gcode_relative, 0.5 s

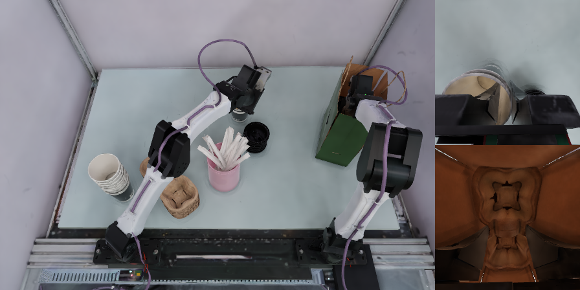R 417 -407 77, 47 -19 -86, -33 -94 3, 68. L 496 -86 92, 56 -38 -74, -57 -82 -2, 17. Camera -171 7 957, 50 3 -86, 1 -100 -3

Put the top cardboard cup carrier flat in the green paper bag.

T1 G91 G1 X-0.3 Y-0.1 Z-2.1 A0.3 B0.3 C0.0 S82.9
T2 G91 G1 X-0.3 Y0.3 Z-0.3 A0.1 B0.1 C0.0 S18.4
